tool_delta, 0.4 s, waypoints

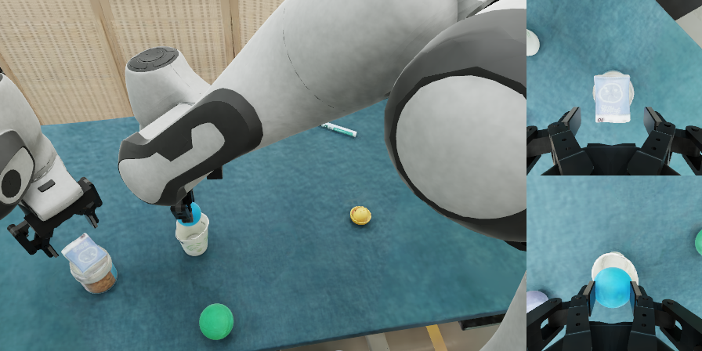R -146 626 452, 0 100 0, 6 0 -100, 37. L -335 605 372, 0 100 -1, -65 -1 -76, 70. Camera 771, 0 76 65, 100 0 0

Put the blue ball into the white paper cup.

R499500537500500500463 L500500500500500500501
